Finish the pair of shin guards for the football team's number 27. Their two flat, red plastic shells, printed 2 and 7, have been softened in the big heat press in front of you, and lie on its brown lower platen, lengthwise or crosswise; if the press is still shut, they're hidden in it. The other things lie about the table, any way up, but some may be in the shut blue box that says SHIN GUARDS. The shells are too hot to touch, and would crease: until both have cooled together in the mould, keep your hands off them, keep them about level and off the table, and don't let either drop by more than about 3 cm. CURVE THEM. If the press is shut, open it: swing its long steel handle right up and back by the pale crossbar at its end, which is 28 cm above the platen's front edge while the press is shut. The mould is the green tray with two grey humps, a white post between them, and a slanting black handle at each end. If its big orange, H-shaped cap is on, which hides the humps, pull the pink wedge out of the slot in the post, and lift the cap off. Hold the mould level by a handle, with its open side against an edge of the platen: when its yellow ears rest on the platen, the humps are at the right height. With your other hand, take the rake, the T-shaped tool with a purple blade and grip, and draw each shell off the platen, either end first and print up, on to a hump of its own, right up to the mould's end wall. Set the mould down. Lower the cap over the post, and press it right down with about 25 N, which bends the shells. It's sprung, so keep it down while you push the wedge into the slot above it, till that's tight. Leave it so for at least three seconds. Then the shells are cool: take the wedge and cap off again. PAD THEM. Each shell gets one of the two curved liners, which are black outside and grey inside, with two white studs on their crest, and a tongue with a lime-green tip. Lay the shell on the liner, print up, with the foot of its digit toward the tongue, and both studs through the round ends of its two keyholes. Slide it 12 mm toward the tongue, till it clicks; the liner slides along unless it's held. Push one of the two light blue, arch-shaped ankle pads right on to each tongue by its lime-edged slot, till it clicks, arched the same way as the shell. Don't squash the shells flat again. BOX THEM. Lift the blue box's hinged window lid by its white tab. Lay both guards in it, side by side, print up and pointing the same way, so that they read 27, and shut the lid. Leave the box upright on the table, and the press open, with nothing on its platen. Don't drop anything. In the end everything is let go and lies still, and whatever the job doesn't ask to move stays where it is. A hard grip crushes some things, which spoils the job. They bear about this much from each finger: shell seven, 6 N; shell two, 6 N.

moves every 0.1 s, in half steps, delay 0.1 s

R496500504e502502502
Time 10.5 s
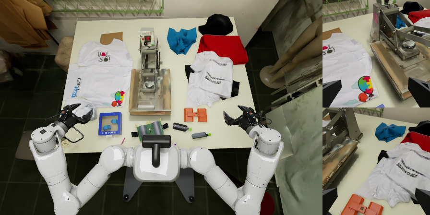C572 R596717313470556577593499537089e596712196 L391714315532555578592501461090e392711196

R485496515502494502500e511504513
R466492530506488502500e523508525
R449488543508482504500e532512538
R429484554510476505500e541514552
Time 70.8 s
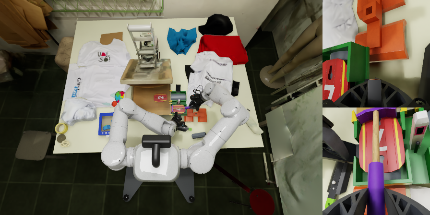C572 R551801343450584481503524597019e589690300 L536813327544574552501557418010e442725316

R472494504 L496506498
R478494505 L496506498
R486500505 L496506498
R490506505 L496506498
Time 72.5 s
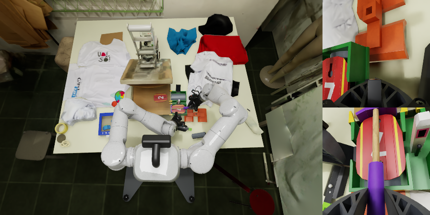C572 R550804343449584481503524597019e588692301 L536813327544574552501557418010e443725316

R504498502 L496506498
R504498502 L496506498
R504498502 L496506498
R506498502 L496506498
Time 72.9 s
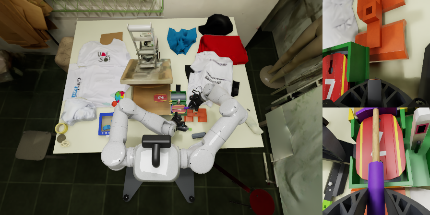C572 R552804343449584481503524597019e588692301 L536813327544574552501557418010e443725316

R506498502 L496506498
R506500502 L496506498
R504500502 L496506498
R504498502 L496506498
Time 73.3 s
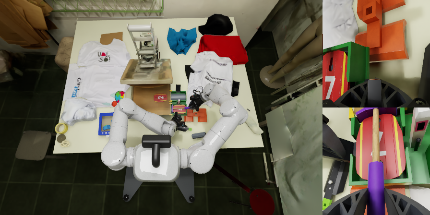C572 R552804343449584481502524597019e589692301 L536813327544574552501557418010e443725316

R504498502 L496506498
R504498502 L496506498
R504498502 L496506498
R502498502 L496506498
R502498502 L496506498
R504498502 L496506498
R504498502 L496506498
L496506498
L496506498
R496486502 L496506498
R490474501 L496506498
R478440507500498498490 L496506498
R465412512 L496506498
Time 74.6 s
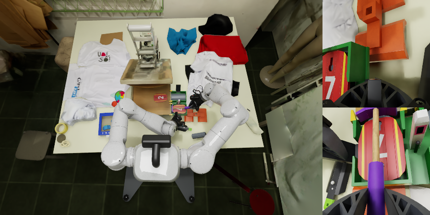C572 R551799343450584480503525597019e588689300 L536814327544574552501557418010e443725316

R450416539502500498490 L496506498
R443436557 L496506498
R455466552 L496506498
R472490538502502500490 L496506498
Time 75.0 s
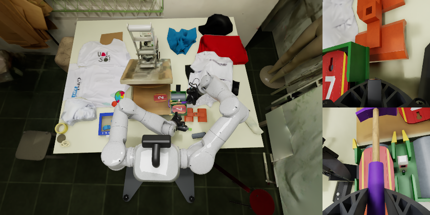C572 R543786352451585481503524597019e584684302 L536814327544574552501557418010e443725316

R482502527 L496506498
R480498527 L496506498
R478498529502502502490 L496506498
R478500529 L496506498
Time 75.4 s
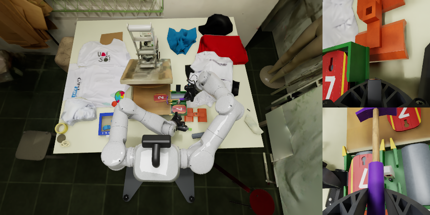C572 R540787357451585482506524597019e581686305 L536814327544574552501557418010e443725316

R480500529500502502490 L496506498
R485498519 L496506498
R479502517 L496506498
R473506517502502502490 L496506498
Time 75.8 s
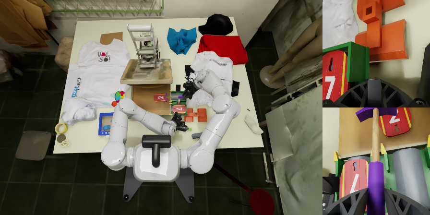C572 R538787361451585482507524597019e578689307 L536814327544574552501557418010e443725316

R469506518 L496506498
R471506518 L496506498
R469506518500502502490 L496506498
R469506518 L496506498
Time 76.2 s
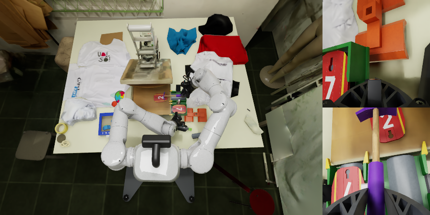C572 R534790364450585483509524597019e575691310 L536814327544574552501557418010e443725316

R471506516 L496506498
R469508510 L496506498
R468510504500500502490 L496506498
R466512500 L496506498
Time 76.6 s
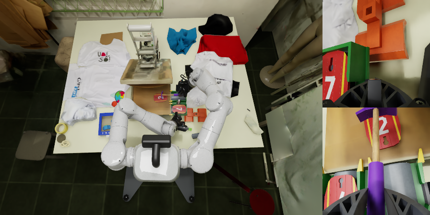C572 R529792366450585483509524597019e571694312 L536814327544574552501557418010e443725316

R466512500 L496506498
R466512500500500502490 L496506498
R466512500 L496506498
R468510500502502502490 L496506498
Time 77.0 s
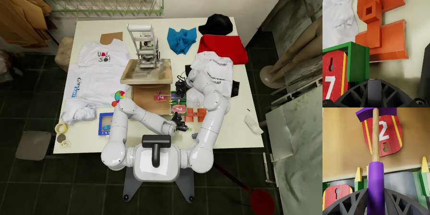C572 R524795366450585483509524596019e569696313 L536814327544574552501557418010e443725316

R474506501 L496506498
R476504497 L496506498
R474502497 L496506498
R472502494 L496506498
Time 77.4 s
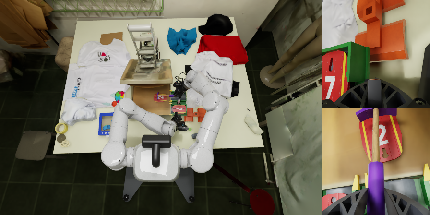C572 R521797366450585485511524597019e568696313 L536814327544574552501557418010e443725316

R474502495 L496506498
R476502495 L496506498
R478500495 L496506498
R480500495500502502490 L496506498
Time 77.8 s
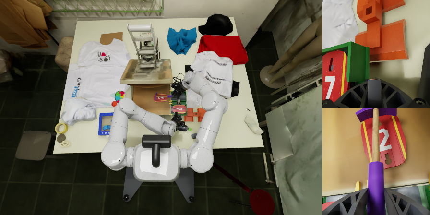C572 R518798365450585485510524597019e567696314 L536814327544574552501557418010e443725316

R480500497 L496506498
R482498497 L496506498
R484496499 L496506498
R484496499 L496506498
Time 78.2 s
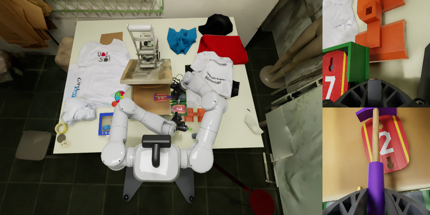C572 R516798364450585485512524596019e567696314 L536814327544574552501557418010e443725316

R484496499 L496506498
R482498499 L496506498
R484498499 L496506498
R484498499 L496506498
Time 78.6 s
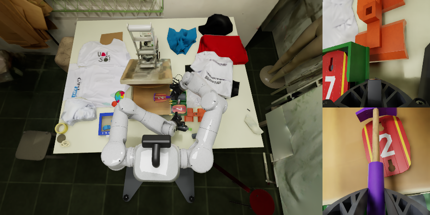C572 R515799364450585485511524596019e566696314 L536814327544574552501557418010e443725316

R484500497 L496506498
R482500497 L496506498
R484498497 L496506498
R484498497 L496506498
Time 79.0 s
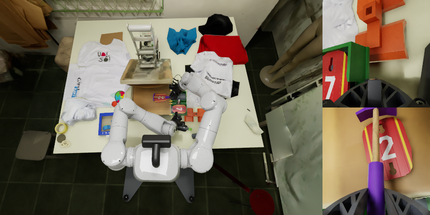C572 R513799364450585485511524596019e566696314 L536814327544574552501557418010e443725316

R484498497 L496506498
R486498499 L496506498
R488496499 L496506498
R490496499 L496506498
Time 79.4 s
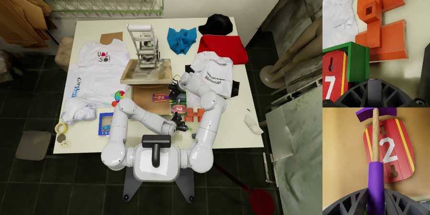C572 R512799363450585485511524596019e566696314 L536814327544574552501557418010e443725316

R492496500 L496506498
R492496502 L496506498
R492496502 L496506498
R494496502 L496506498
R496498500 L496506498
L496506498
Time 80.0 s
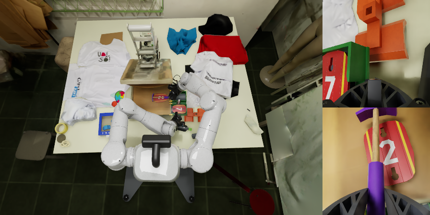C572 R511799363449585485511524596019e565697314 L536814327544574552501557418010e443725316

L496506498
L496506498
L496506498
R498512502 L496506498
R496524502 L496506498
R498532500 L496506498
R498528500498498500490 L496506498
R500514500 L496506498
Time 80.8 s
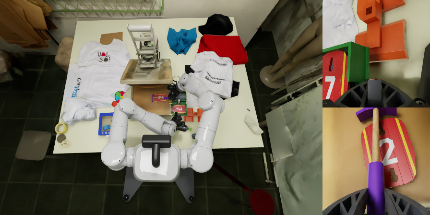C572 R510803364449584485511524596019e564700315 L536814327544574552501557418010e443725316

R502506498 L496506498
R514504503500498498490 L496506498
R526502507 L496506498
R531502512500498496490 L496506498
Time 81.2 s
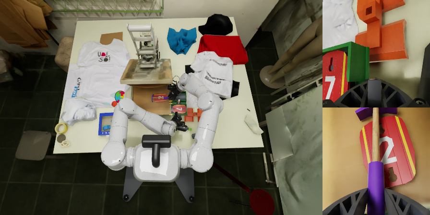C572 R512804365449585484509524597019e563701315 L536814327544574552501557418010e443725316

R524504507 L496506498
R522504507 L496506498
R528504508498498498490 L496506498
R533502512 L496506498
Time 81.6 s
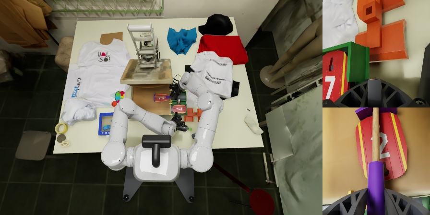C572 R516803366450585483508524597019e563702315 L536814327544574552501557418010e443725316

R524504509500498496490 L496506498
R522504505 L496506498
R528502506 L496506498
R536502508500498498490 L496506498
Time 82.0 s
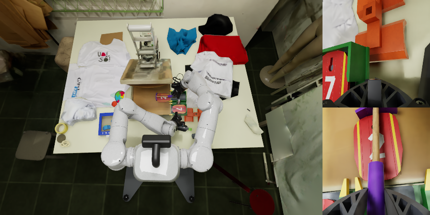C572 R520803368452586482507524597019e563703315 L536814327544574552501557418010e443725316

R526504507 L496506498
R524504505 L496506498
R530504504498500498490 L496506498
R536504506 L496506498
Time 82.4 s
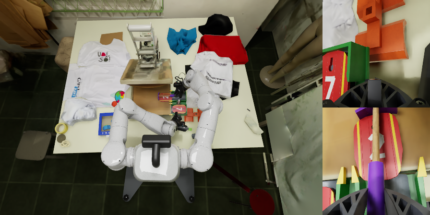C572 R525803370452586482506524597019e564705315 L536814327544574552501557418010e443725316

R526504503 L496506498
R526504501 L496506498
R532504500500502498490 L496506498
R538504500 L496506498
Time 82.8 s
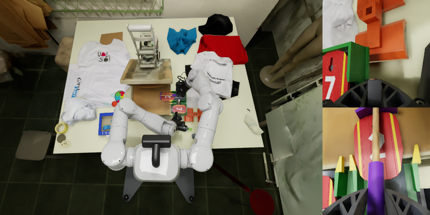C572 R530803370452586482507524597019e565706315 L536814327544574552501557418010e443725316

R528504500 L496506498
R526502497 L496506498
R530504496498502498490 L496506498
R536504496 L496506498
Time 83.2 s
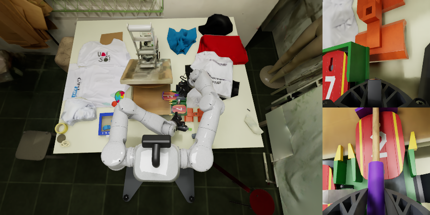C572 R534803370453586483508524597019e567706314 L536814327544574552501557418010e443725316

R526504497 L496506498
R526504495500502498490 L496506498
R528504496 L496506498
R532504496500504498490 L496506498
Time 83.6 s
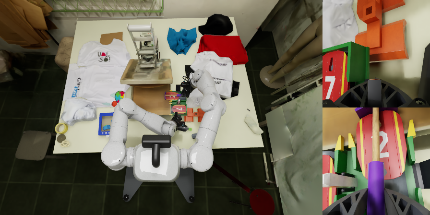C572 R539803370453587483509524597019e569706314 L536814327544574552501557418010e443725316

R528502498 L496506498
R526502497 L496506498
R524502497 L496506498
R524502497 L496506498
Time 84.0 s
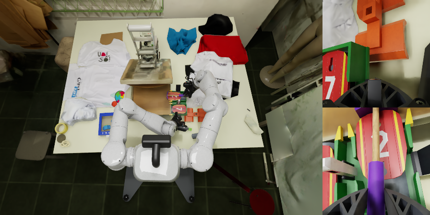C572 R543803370453587484510523597019e571706313 L536814327544574552501557418010e443725316

R522504497498502500490 L496506498
R520504497 L496506498
R518504497 L496506498
R514504497 L496506498
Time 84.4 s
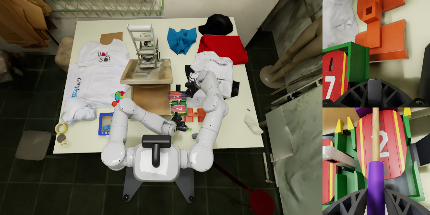C572 R546803370453587484510524597019e572707313 L536814327544574552501557418010e443725316

R512504497 L496506498
R512504497500502498490 L496506498
R514504497 L496506498
R514502497 L496506498
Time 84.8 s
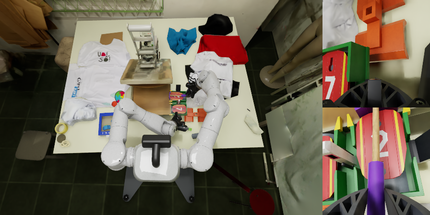C572 R547804369452587485511523597019e573707312 L536814327544574552501557418010e443725316

R514502497 L496506498
R516502497 L496506498
R516502497 L496506498
R514502499498502500490 L496506498
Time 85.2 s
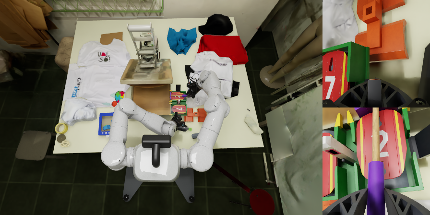C572 R549804369453587485511523597019e573707312 L536814327544574552501557418010e443725316

R512502497 L496506498
R512504499 L496506498
R510502497 L496506498
R510502497 L496506498
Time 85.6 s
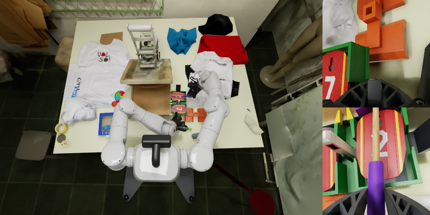C572 R551804369453587484512524596019e574708312 L536814327544574552501557418010e443725316

R510502497 L496506498
R508502498 L496506498
R506502498 L496506498
R506502498 L496506498
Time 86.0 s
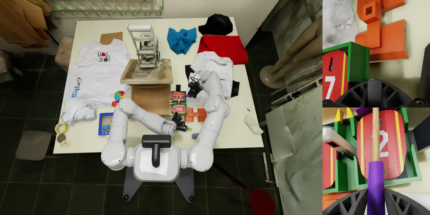C572 R551804369452587484512524596019e574708312 L536814327544574552501557418010e443725316

R504502498 L496506498
R504502498 L496506498
R502502498 L496506498
L496506498
L496506498
L496506498
L496506498
R502502496 L496506498
R502504494500496500490 L496506498
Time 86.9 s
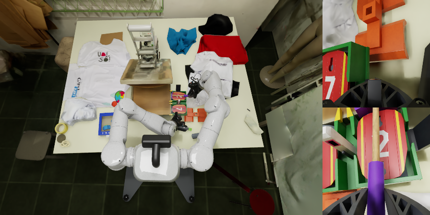C572 R552804369452587484512524596019e574708312 L536814327544574552501557418010e443725316

R502502496 L496506498
L496506498
R498490498 L496506498
R492478500 L496506498
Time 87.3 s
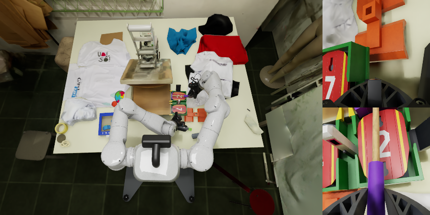C572 R551804368453586483510524596019e575706311 L536814327544574552501557418010e443725316

R500446492500504502490 L496506498
R511424485500508504490 L496506498
R531416478502516508490 L496506498
R540424472499522512490 L496506498
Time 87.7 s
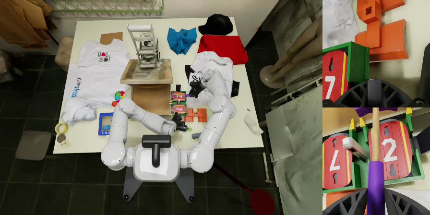C572 R554791365449585486515525596019e581698307 L536814327544574552501557418010e443725316

R527456481500514508490 L496506498
R506484496 L496506498
R496498500 L496506498
R498498502 L496506498
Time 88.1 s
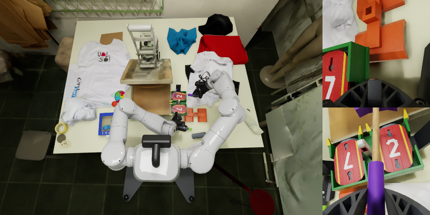C572 R557786363446583488520526594019e587692302 L536814327544574552501557418010e443725316

R498496502 L496506498
R498496504 L496506498
L496506498
L496506498
L496506498
L496506498
R510506499500504502490e506504496 L496506498
R544520492502514504490e525514483 L496506498
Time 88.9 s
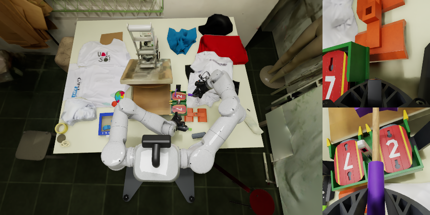C572 R557786363445583489521526594019e589693301 L536814327544574552501557418010e443725316

R591542477502526508490e550530465 L496506498
R635564453499538510490e569544446 L496506498
R664580431499546510490e578552426 L496506498
R684586406500552508490e579554410 L496506498
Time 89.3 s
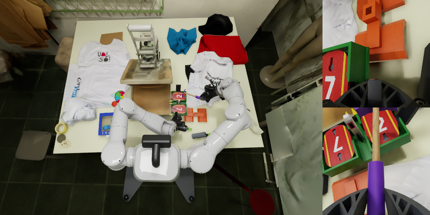C572 R581796356439579505540526588019e599699291 L536814327544574552501557418010e443725316

R691586381500556506490e572550396 L496506498
R684582358500556502490e562544389 L496506498
R667572345500552498490e550534389 L496506498
R639556352500544496490e536526400 L496506498
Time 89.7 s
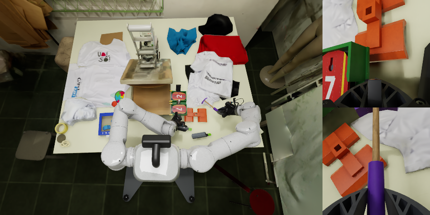C572 R617812331444578529569525568019e611708273 L536814327544574552501557418010e443725316

R603540376498534496490e522518423 L496506498
R563524419498522498490e511512453 L496506498
R524510465498510500490e503506480 L496506498
R504502492 L496506498
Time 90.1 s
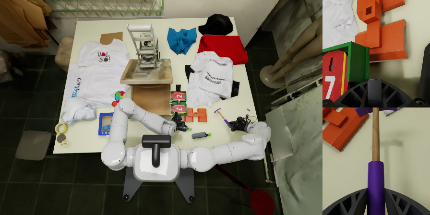C572 R631817314451579537580524555019e615711261 L536814327544574552501557418010e443725316

L496506498
L496506498
L496506498
L496506498
L496506498
L496506498
L496506498
R500512500 L498502498
R500524500 L502498496500502500491
R500532496 L504496496
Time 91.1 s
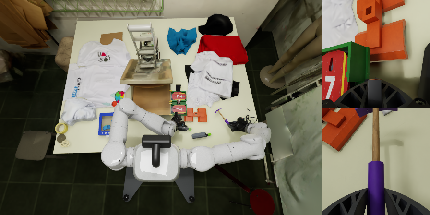C572 R631819314451578538580524554019e614712263 L536814327544574552500557418010e443725316

R500532496 L508492496
R500534496 L510490497500504500491e514480505
R500526496 L510488497e516478505
R500526496 L512488493502510498491
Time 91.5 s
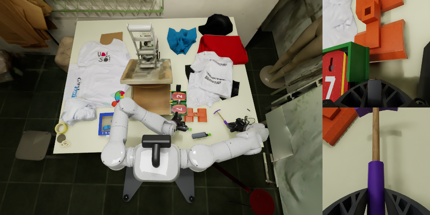C572 R631825314451579537580525554019e612717268 L536813327543575551499557418010e444723317

R500528498 L515488487502514498491
R498534498 L513488487502516498491
R498534498 L515486491502516496491
R498532498 L513486491502514498491
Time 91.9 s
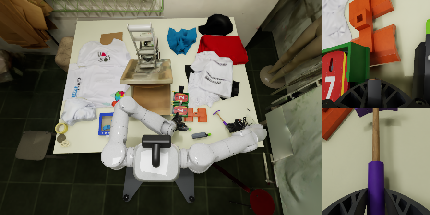C572 R631830314451578538580525554019e610723270 L538813324548575545491556418010e444719318

R500526496 L510488495504512498491
R500514498 L509488486504518496491
R500506498 L503488476502526496491
L499488478502526498491
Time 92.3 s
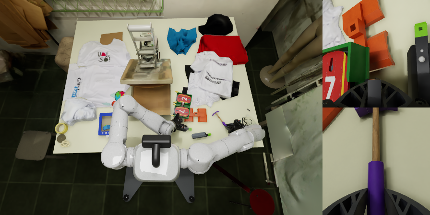C572 R631833314451579537580524554019e609728271 L538812320554574539480556420010e444715318

R498502498500498500522 L495488484504524498491
R498502498500498500522 L495490480502524498491
R500502500500500500518 L491492477502524498491
L495490488502516498491
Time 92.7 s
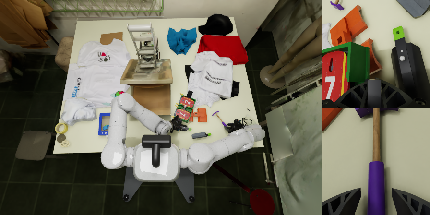C572 R631834314451579537580524555039e609728271 L536812315560574529467556424010e443709319

L493490488502514498491
L491490481502518496491
L487492479502520498491
L485492481502518498491
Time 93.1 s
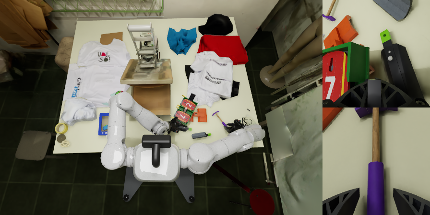C572 R631834314451579537580524555039e609728271 L533812311563575522458556429010e441705319

L495490490502510498491
L493492490502510498491
L489492485502514498491
L483494481500516498491
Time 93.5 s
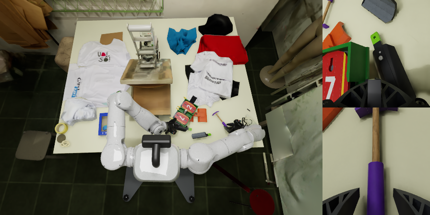C572 R631834314451579537580524555039e609728271 L529812308565575517452556433010e440702319

L485492483500514498491
L491492489502510498491
R500488498500498500508 L495492490502508496491
R500476496502496500508 L493492488500508496491
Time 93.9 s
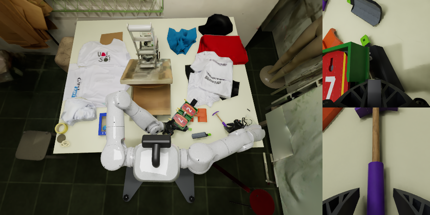C572 R631833313450579536579525555042e609727271 L526812305566575512447556437010e439699319

R502468498504496500505 L491492487500508498491
R504466498 L491492489502510498491
R504466500504496500500 L491492487502510496491
R504468500 L489494487500510498491
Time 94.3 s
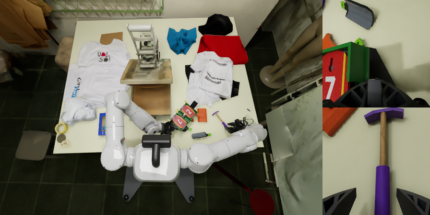C572 R631827313449578536578524558047e611721269 L523812302566575508443557440010e438697318

R492476504504494502500 L489494487500508498491
R481480511506492502500 L491492489502508496491
R477484513506488502500 L491492487500508496491
R477484513506490502500 L491492489500508498491e502486498
